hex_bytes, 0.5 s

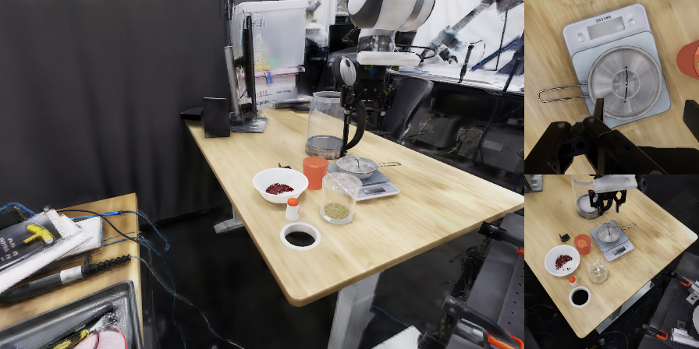R 285 232 714, -5 98 -18, -100 -4 6, 75. Camera 418, -1 49 87, 100 2 0

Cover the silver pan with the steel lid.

7FA80481A7FE7FF80200C
